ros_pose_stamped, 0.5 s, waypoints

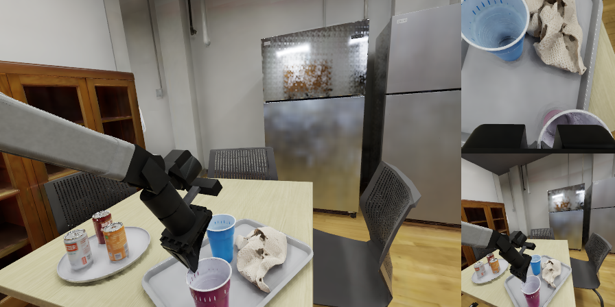R 340 -152 121, 39 -24 -89, -39 -92 7, 4. Camera -31 -349 452, 94 24 -23, 23 -97 -8
pose: {position: {x: 0.3399, y: -0.1516, z: 0.1207}, orientation: {x: 0.954, y: -0.188, z: 0.221, w: 0.080}}
gripper: {position: 0.0036}

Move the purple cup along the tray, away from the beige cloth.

pose: {position: {x: 0.3421, y: -0.1484, z: 0.1255}, orientation: {x: 0.952, y: -0.184, z: 0.230, w: 0.081}}
gripper: {position: 0.0020}
